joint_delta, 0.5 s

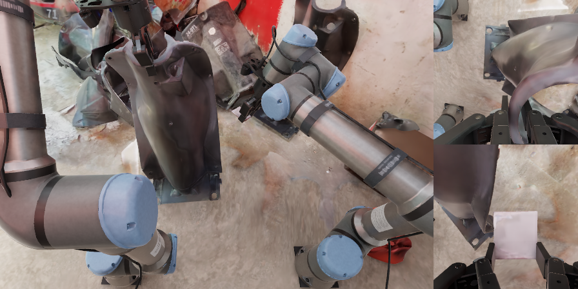R joints -50 -85 -95 -79 108 -6, 417 -72 357, -6 35 -93, 71 -64 -28, 49. L joints -87 -89 -48 -138 84 -98, 365 200 587, -8 -12 -99, 98 16 -9, 17. Camera -134 40 980, 57 -2 -82, 1 -100 3

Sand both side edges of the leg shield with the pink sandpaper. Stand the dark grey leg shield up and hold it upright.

R511470551483519449489 L546524476496507587483
